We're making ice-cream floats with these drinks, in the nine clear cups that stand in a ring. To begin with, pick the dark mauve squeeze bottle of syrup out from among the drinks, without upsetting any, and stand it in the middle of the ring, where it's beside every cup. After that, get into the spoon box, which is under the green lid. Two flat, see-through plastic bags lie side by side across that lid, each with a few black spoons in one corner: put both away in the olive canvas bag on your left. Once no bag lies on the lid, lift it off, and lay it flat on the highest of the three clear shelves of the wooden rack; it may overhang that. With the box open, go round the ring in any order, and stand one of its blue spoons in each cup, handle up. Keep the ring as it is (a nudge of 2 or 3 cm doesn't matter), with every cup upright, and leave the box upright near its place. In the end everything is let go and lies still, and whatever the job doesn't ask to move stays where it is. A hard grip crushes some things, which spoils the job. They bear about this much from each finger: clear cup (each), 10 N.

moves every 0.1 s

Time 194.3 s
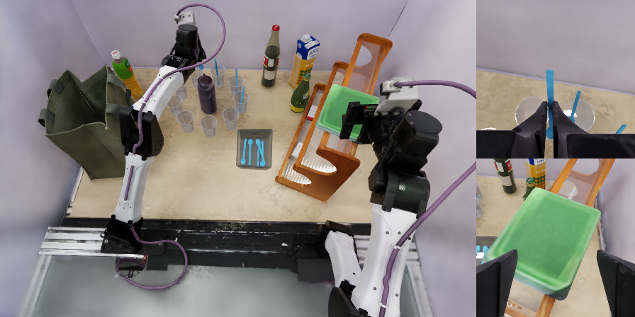C563 R579631349506523597600491496091 L459676459497535594598483509005

L475511524508497500500
L479520521507497500500
L483529517506498500500
L490524513505499500500
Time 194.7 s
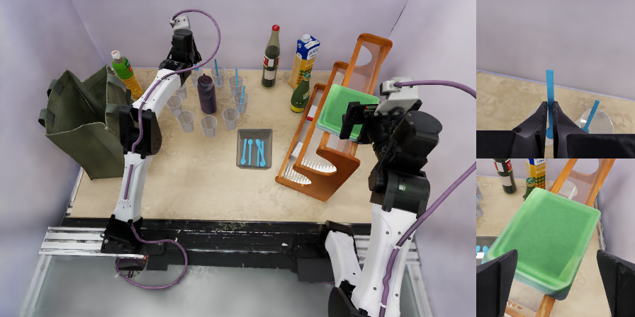C563 R579631349506523597600491496091 L454683462494534594598484512005

L495522511506500499500
L497515511507500499500
L497512510508500499500
L497505509507500499500
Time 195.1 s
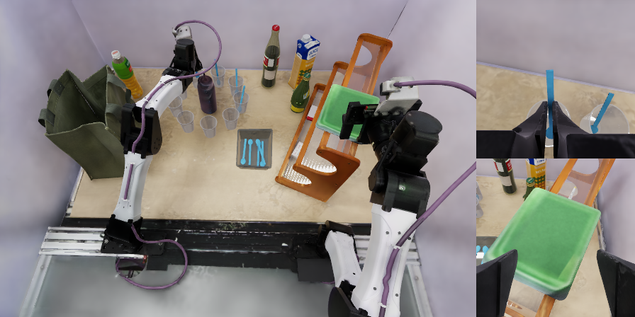C563 R579631349506523597600491496091 L454692462494535594598485512005

L497502510508500499500
L498502509507500499500
L498504509507500499500
L498506508506500499500
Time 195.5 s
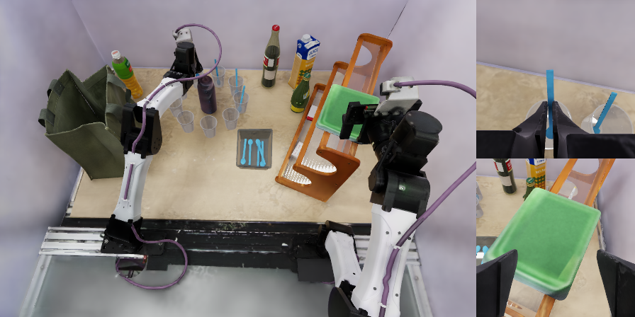C563 R579631349506523597600491496091 L454693463495533594598484511005

L498506508506500499500
L498507507506500499500
L498509507505500499500
L498507507505500499500
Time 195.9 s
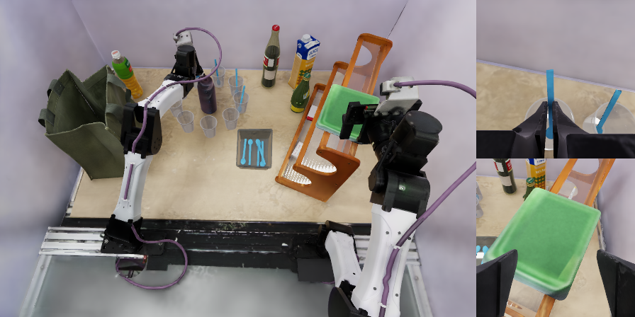C563 R579631349506523597600491496091 L454696462495533594598484511005

L498502508505500499514
L498500508505499499510
L498500507505500499508
L498500507504500499500
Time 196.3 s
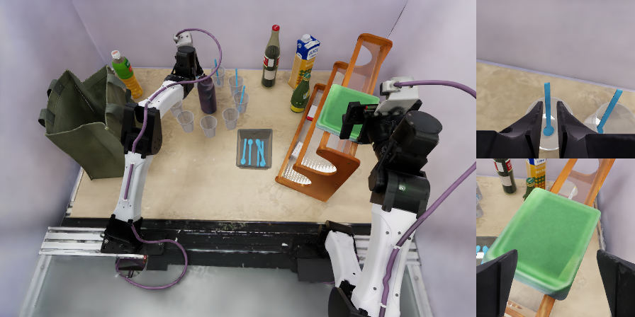C563 R579631349506523597600491496091 L454696463495532595598484511015

L498499507505500499500
L498500506504500499500
L497499505503499499500
L497498503
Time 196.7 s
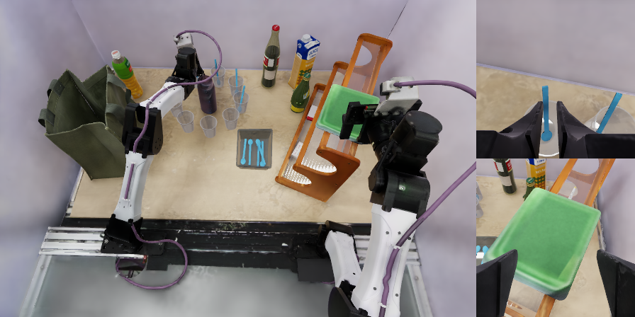C563 R579631349506523597600491496091 L454697464495529595598483510015

L497497502
L497497501
L498497501
L499497500
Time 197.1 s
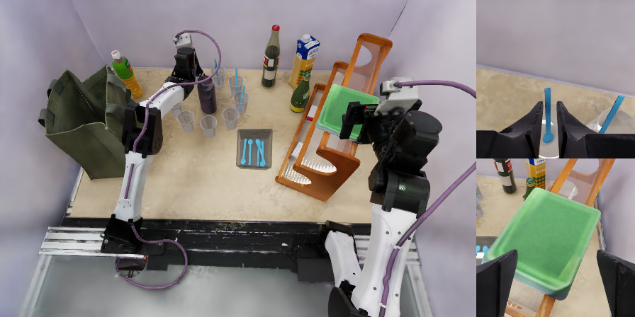C563 R579631349506523597600491496091 L454697464495529596598482511015

hold
L501498500
L501498500
L501498500
L501498500
L501498500
L501498500
hold
L501498500
L500483496
L499468492
L498452483
L498433476500500500500
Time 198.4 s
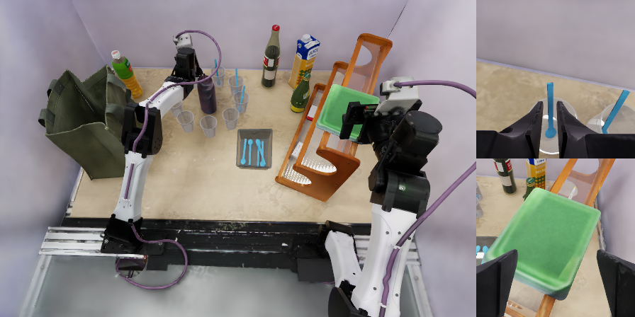C563 R579631349506523597600491496091 L453697463494533594598484511015

L499431479
L501423471501500500500
L503430464497499500500
L508445451490499502500
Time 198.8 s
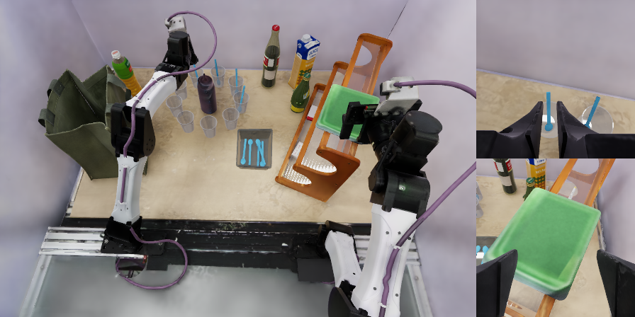C563 R579631349506523597600491496091 L452677457494531595598483511015

L515449441486499502500
L522456439486500502500
L525462441487501502500
L522470444488501502500
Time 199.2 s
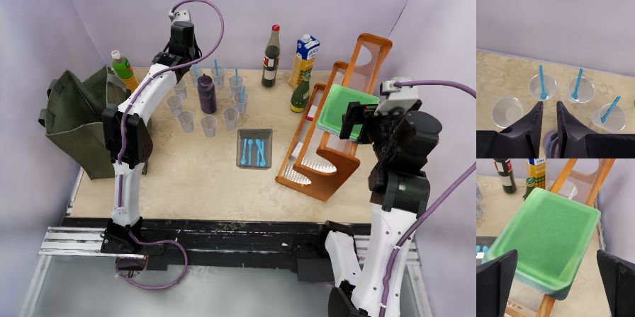C563 R579631349506523597600491496091 L459666443496542590599487510015

L511480459490499502500
L511487460490499502500
L514489459490500502500
L520491454489501503500
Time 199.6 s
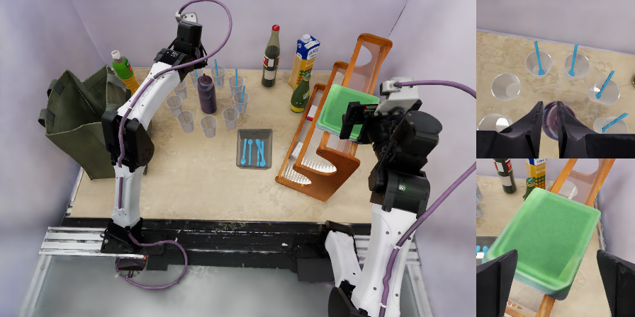C563 R579631349506523597600491496091 L464667434496553585599491510015

L518487460492501502500
L520484461494502501500
L518487461494501501500
L521490457492502501500
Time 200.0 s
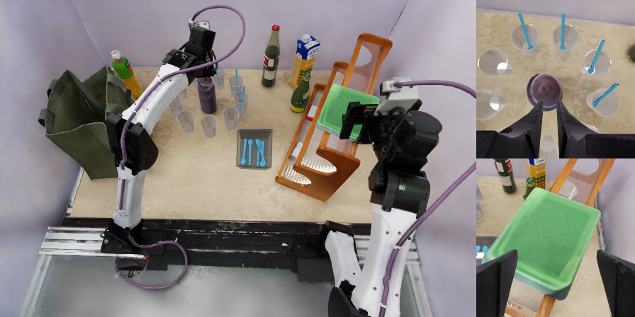C563 R579631349506523597600491496091 L472669424499561579600494506015

L515489465494501501500
L518492464494502501500
L519496464493502501500
L522501461491502501500
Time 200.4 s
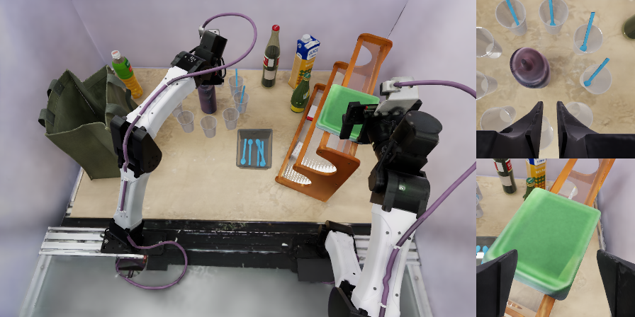C563 R579631349506523597600491496091 L479671415501567574600496502015

L517498467493502501500
L519502468493502501500
L519512468491502502500
L523518465489503502500
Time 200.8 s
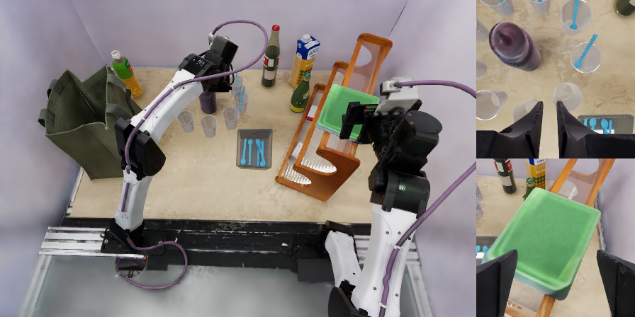C563 R579631349506523597600491496091 L486672407503572570600497499015

L519516471491502502500
L521523471490503502500
L521530471488502503500
L523536468486503503500
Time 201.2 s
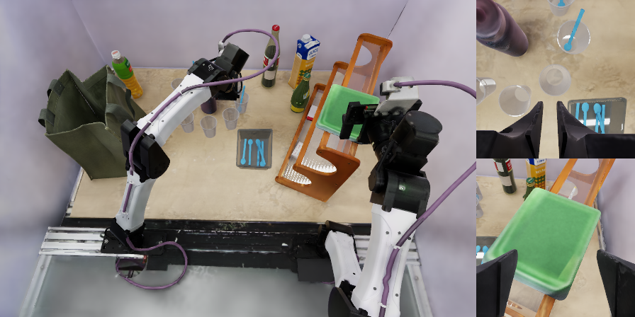C563 R579631349506523597600491496091 L492676401505576565600498495015

L519532472488502503500
L518534470488502503500
L517533470488502503500
L518537468486502503500
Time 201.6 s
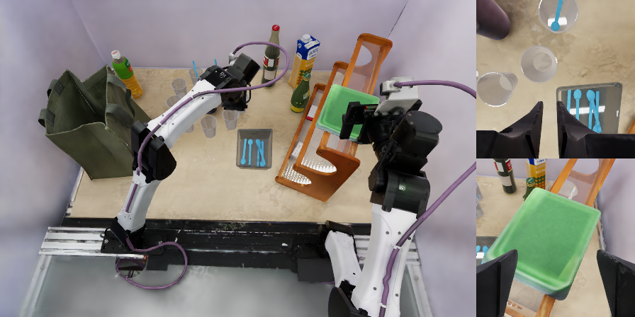C563 R579631349506523597600491496091 L499683394506581558600498492015

L514537472487502504500
L513542470486501505500
L511541470486501505500
L511540470486500505500
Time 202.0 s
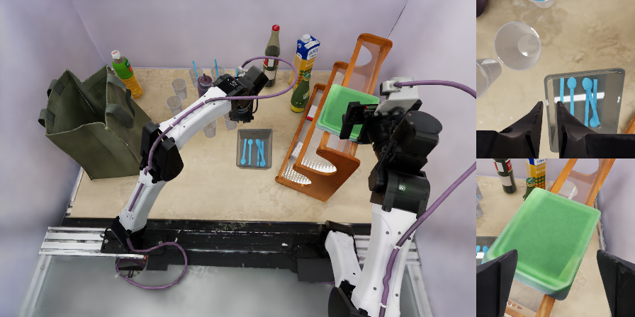C563 R579631349506523597600491496091 L504693388505587550600500490015

L508535472488501505500
L506535474488500505500
L503529477490500504500
L500526479490499504500
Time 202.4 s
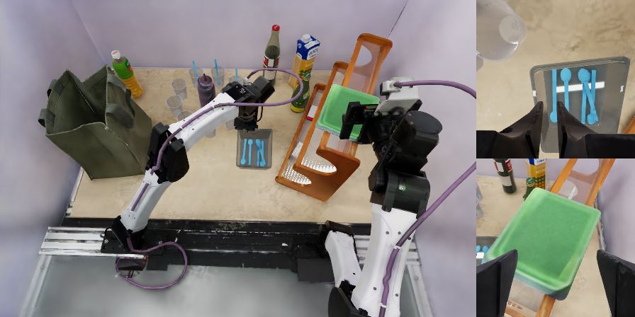C563 R579631349506523597600491496091 L507700384504590543599500489015

L499527479491500505500
L498527479491500506500
L497526480491500506500
L496524480491500506500
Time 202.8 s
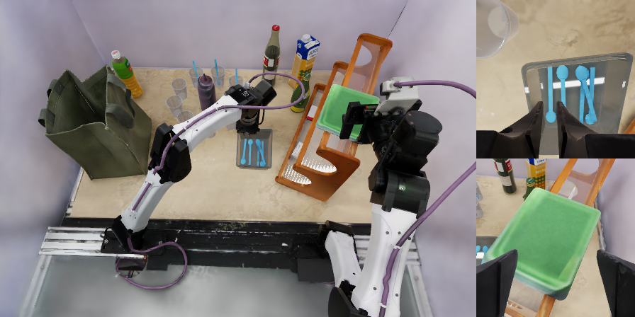C563 R579631349506523597600491496091 L508704382504592540599501489015

L495523481492500506500
L495521482492500506500
L496519482493500505500
L496518482493500505500
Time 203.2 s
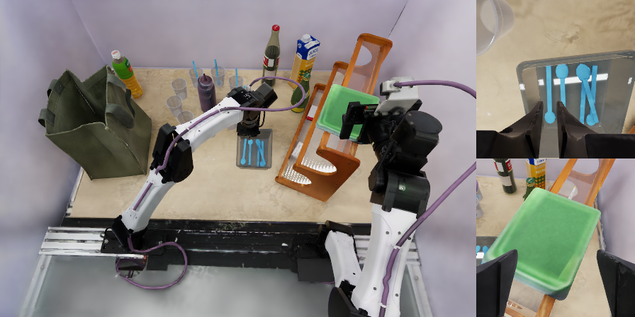C563 R579631349506523597600491496091 L509707381503593537599501489015

L495516484494500505500
L494514485494500505500
L493514485494500505500
L493514485494500505500
L493514486494500505500
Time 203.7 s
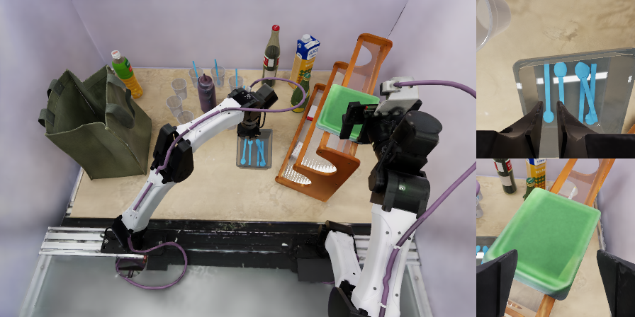C563 R579631349506523597600491496091 L509708380503593536599501489015

L493513487495500505500
L494510489496500504500
L496506493498500503500
L498501498
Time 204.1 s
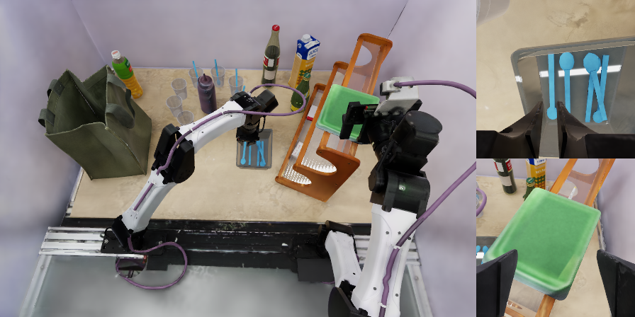C563 R579631349506523597600491496091 L507711376498595532599505489015

L500497502
L500497503
L500497503
L500497503
L500497503
L500497503
L500498502
L500498503
L500498503
L500506503500500501500
L500512503499500502500
L500517503498500502500
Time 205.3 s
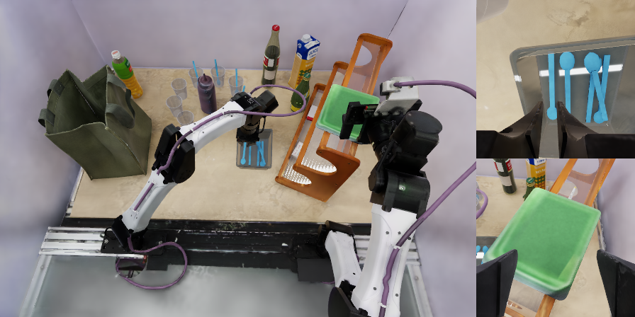C563 R579631349506523597600491496091 L507713376498595531599506488015

L500515503
L500513503499500502500
L502508503
L503507503500500501500
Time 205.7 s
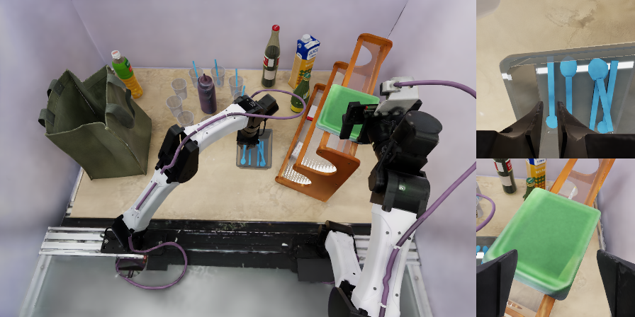C563 R579631349506523597600491496091 L507717376495596529599508488015

L502508504
L502509504
L500510502499500501500
L500508502
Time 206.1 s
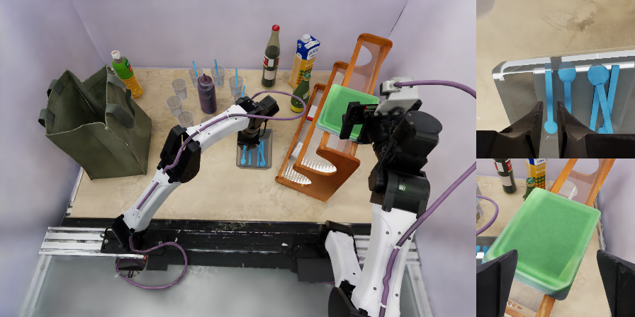C563 R579631349506523597600491496091 L507719376495596528599509488015

L500507502
L501505502
L501502502
L501502502
L501502502
L502502502
L502502502
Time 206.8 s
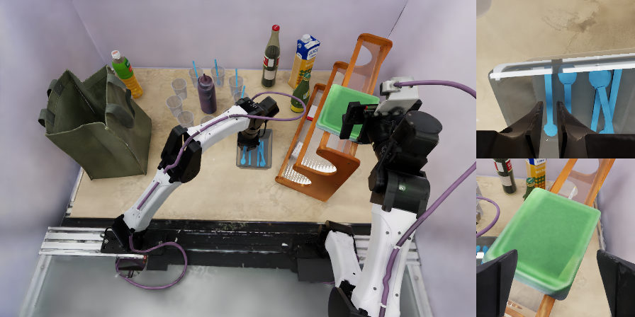C563 R579631349506523597600491496091 L507720376494596528599510488015

L501502502
L501500502
L501500502
L501500502
L501500502
hold
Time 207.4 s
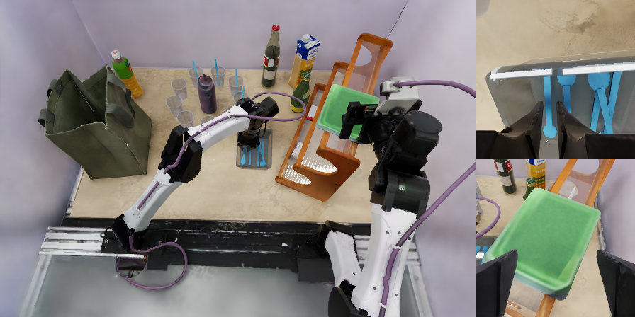C563 R579631349506523597600491496091 L507721376494596528599509488015

hold
hold
hold
L500500500500500501495
L499500500500500501495
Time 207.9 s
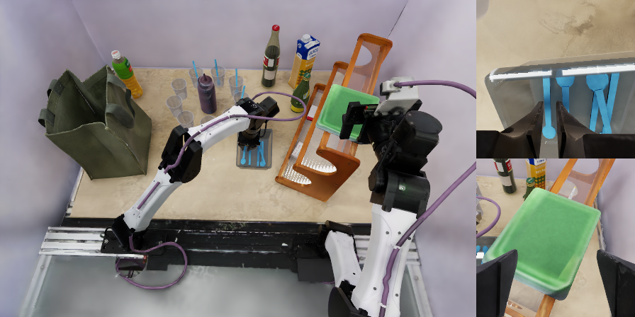C563 R579631349506523597600491496091 L508721377495596529599509488012

L499500499500500501492
L497500497499500501494
L497500497499500501495
L497500498499500501495
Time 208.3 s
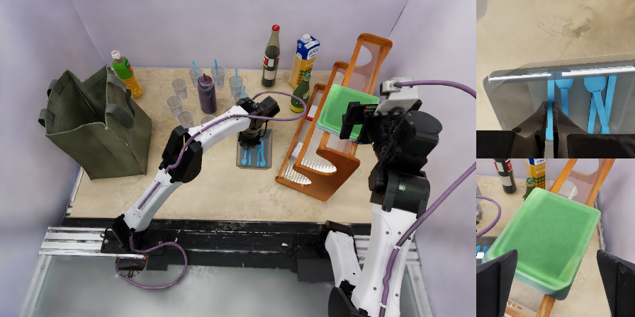C563 R579631349506523597600491496091 L508721377495596529599509488005

L497500498
L497500498
L497489497501500500504
L497478497502500498500
L497463497504500496500
L498448498506500494500
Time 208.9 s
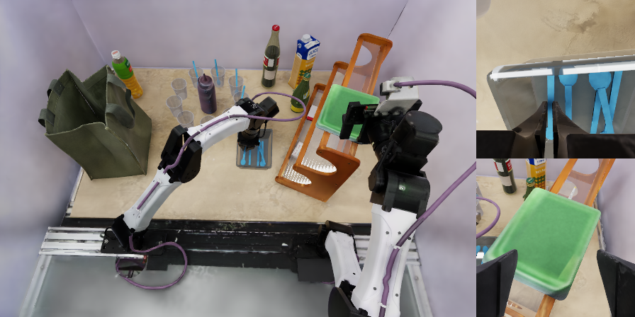C563 R579631349506523597600491496091 L507720376494596528599509488005

L501441500508500492500
L502440501508500491500
L500454500506500493500
L499471499504500496500
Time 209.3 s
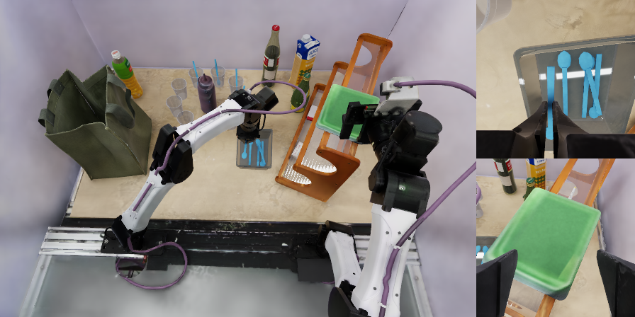C563 R579631349506523597600491496091 L508707377501594534599503489005

L498484498
L498489498
L499487499
L500487499
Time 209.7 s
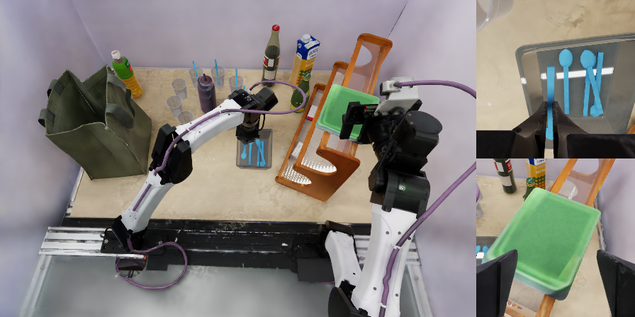C563 R579631349506523597600491496091 L507707376500594534599504489005

L500486500
L501486500
L501489500
L500495500
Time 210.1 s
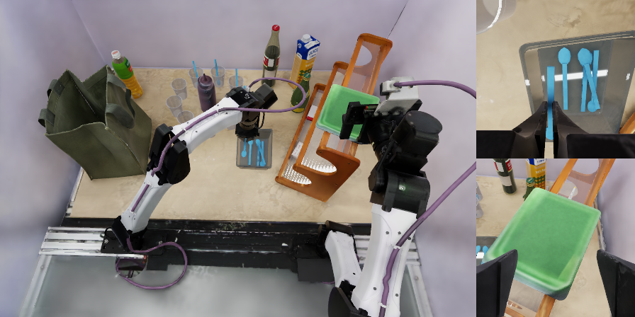C563 R579631349506523597600491496091 L507703376503593536599502489005

hold
L500504499
L500504499
L500504499
L500503500
L500503500
L500503500
L500503500
L500503500
L500503500
L491484508505501498500
L482466516510502496500
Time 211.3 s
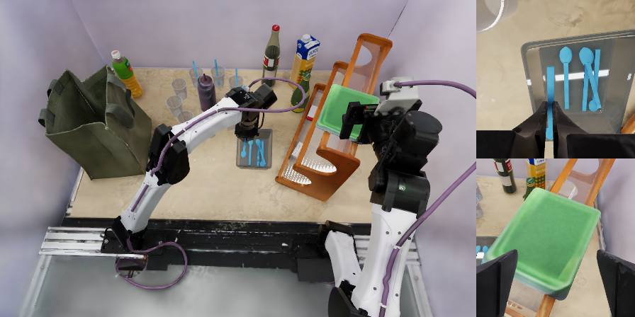C563 R579631349506523597600491496091 L506704376501594535599503488005

L471450526515503495500
L467431539521503491500
L477440536519502491500
L474449537519502493500
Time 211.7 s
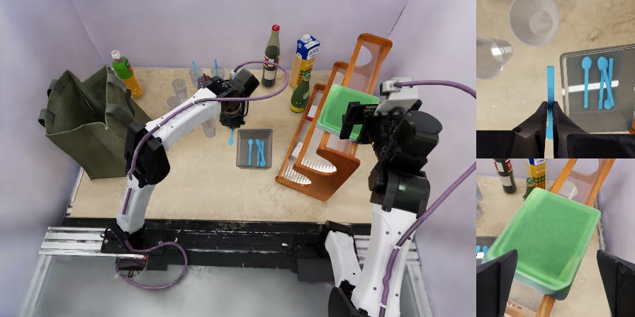C563 R579631349506523597600491496091 L495689383506588547599500488005

L472461536517502495500
L467472535515502497500
L466469537516501497500
L468464539518501496500
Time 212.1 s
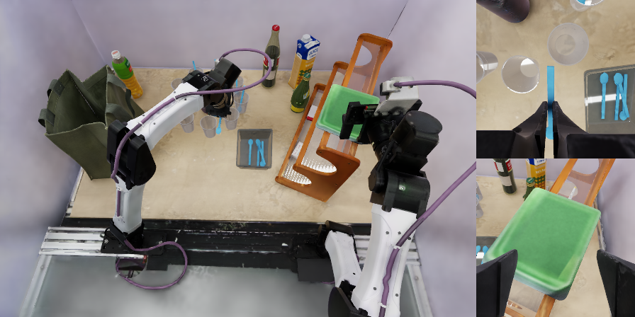C563 R579631349506523597600491496091 L484684391506583555599501488005

L471463539519501495500
L473466538519501496500
L472468539518500496500
L472470541519500496500
